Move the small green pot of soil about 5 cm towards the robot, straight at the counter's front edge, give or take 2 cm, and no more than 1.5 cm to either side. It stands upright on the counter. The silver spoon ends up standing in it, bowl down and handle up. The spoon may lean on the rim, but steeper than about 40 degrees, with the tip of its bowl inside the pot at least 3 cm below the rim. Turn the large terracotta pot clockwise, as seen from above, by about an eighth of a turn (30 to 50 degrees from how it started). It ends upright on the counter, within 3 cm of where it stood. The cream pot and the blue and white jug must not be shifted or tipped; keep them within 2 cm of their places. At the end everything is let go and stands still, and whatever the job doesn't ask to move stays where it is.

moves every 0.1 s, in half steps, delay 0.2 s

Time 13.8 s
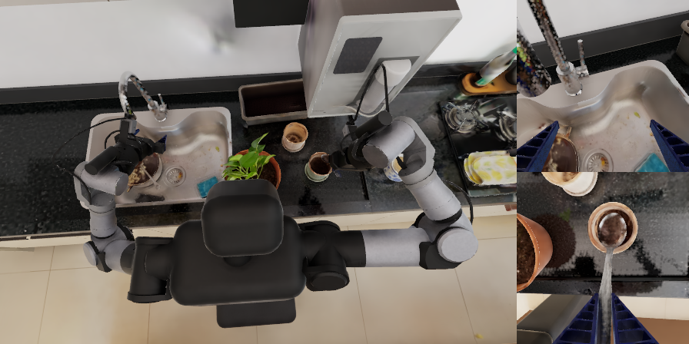C573 R562709318483597515599517502015e608658262 L403717357518556581598501478103e379720257

R493502490496498498490
R493502490e496488500
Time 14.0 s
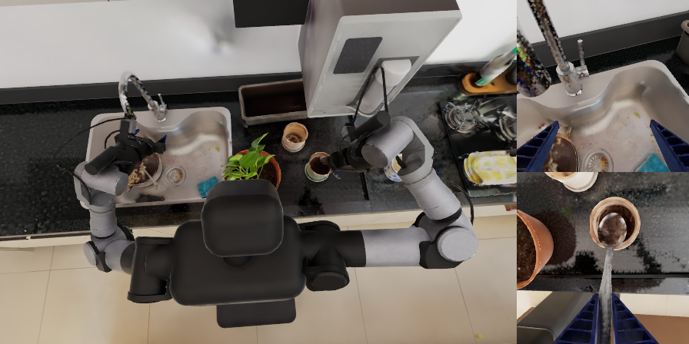C573 R561709317483598513598517501015e608658262 L403717357518556581598501478103e379720257

R493502490496498498490
R493500492
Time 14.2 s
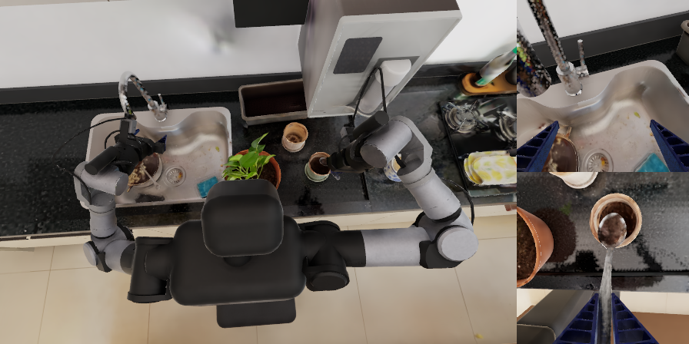C573 R561709316483598512599517501015e608657262 L403717357518556581598501478103e379720257

R496500496
hold
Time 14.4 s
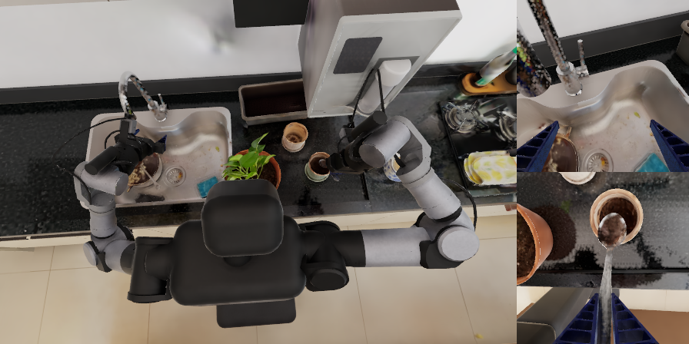C573 R560709315483598510599517501015e607656262 L403717357518556581598501478103e379720257

hold
hold
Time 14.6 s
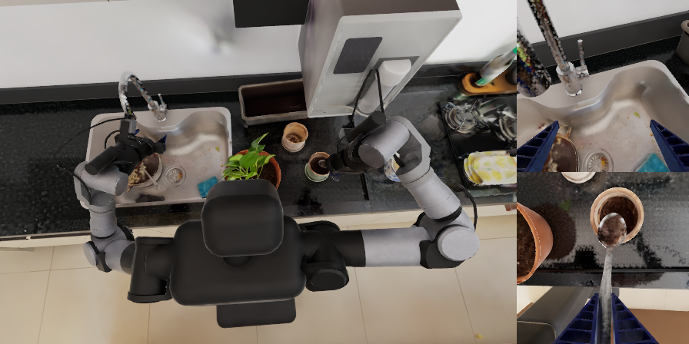C573 R560710315483598510599517501015e607656262 L403717357518556581598501478103e379720257

R498528504
R499558508
R500574504
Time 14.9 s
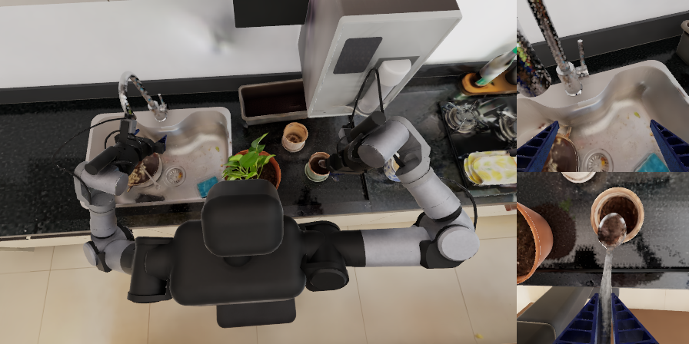C573 R560713316483598511599517502015e608657262 L403717357518556581598501478103e379720257

R500570504
R500544502
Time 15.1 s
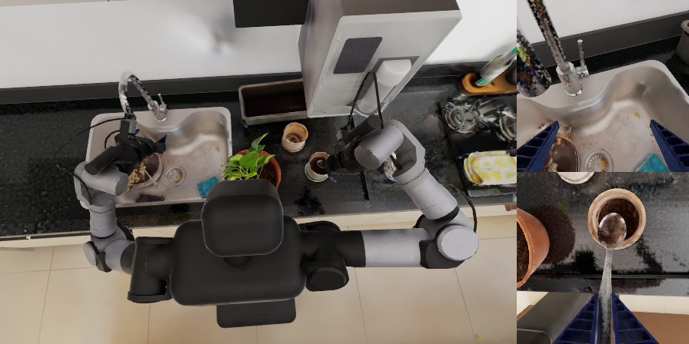C573 R560720317483598511599517502015e608658261 L403717357518556581598501478103e379720257

R500536504
R499536510
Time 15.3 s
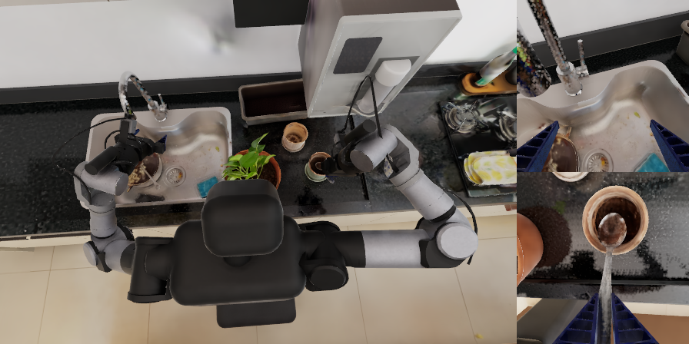C573 R560724317483598511599517501015e608658261 L403717357518556581598501478103e379720257

R500534506
R501526508
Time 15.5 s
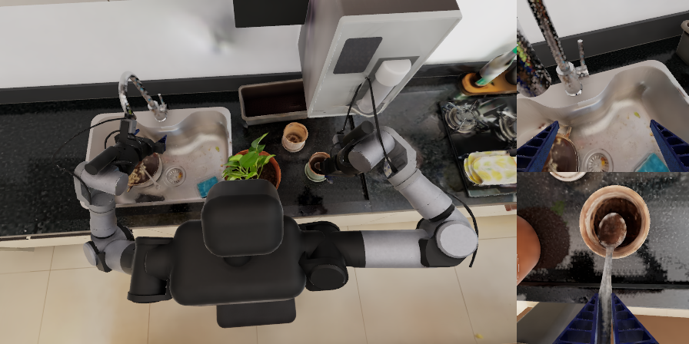C573 R560728318483598511599517501015e608658262 L403717357518556581598501478103e379720257

R499522508
R501520508
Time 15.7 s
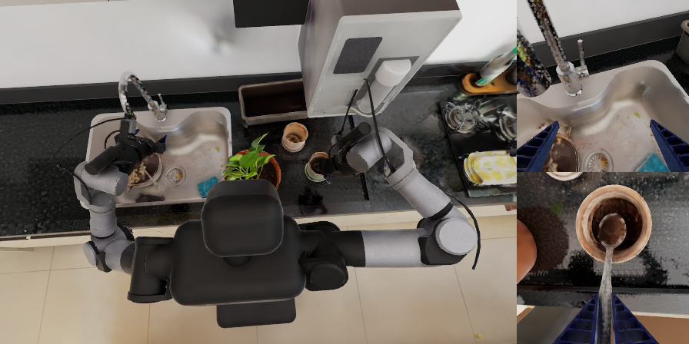C573 R560730319483598511599517502015e608657263 L403717357518556581598501478103e379720257

R501516508
R500512506
